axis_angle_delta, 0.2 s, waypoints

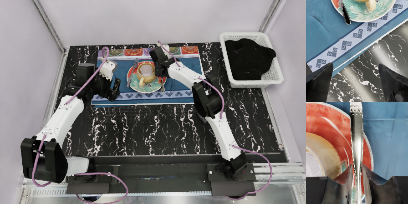R 521 -24 55, 67 2 -74, 2 -100 -1, 13. L 339 204 186, 65 -43 -63, -56 -83 -2, 71. Camera -196 4 982, 50 2 -87, -1 -100 -3

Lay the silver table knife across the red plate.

right position: 0.3 0.1 -0.3; rotation: -0.81 -0.26 -0.53 1.9; gripper: 0.0
left position: -3.2 1.3 -1.4; rotation: 0.03 0.62 -0.78 4.6; gripper: 7.1
